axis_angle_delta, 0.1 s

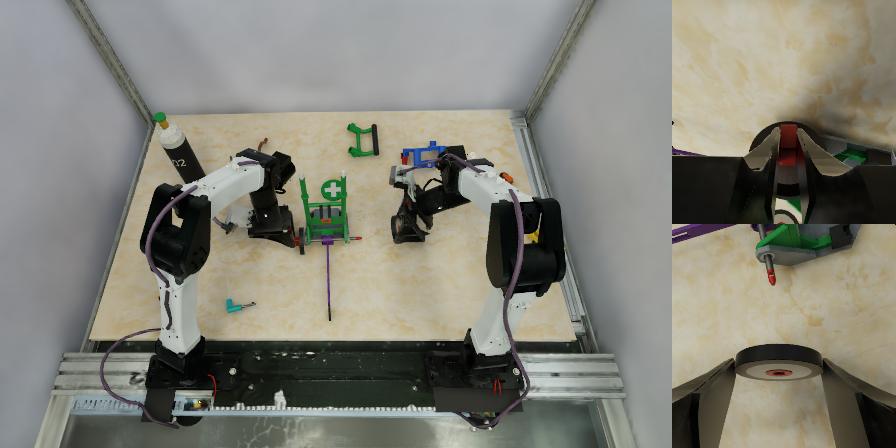R 321 -158 83, -1 82 -58, 96 -14 -22, 70. L 305 109 39, -24 -2 -97, 97 6 -24, 14. Camera -158 -46 946, 49 4 -87, 1 -100 -4

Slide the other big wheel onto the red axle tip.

right position: 0.3 3.2 -1.1; rotation: 0.80 -0.50 0.35 17.8; gripper: 5.7
left position: 0.0 0.0 0.0; rotation: -0.27 0.41 0.87 0.2; gripper: 0.0
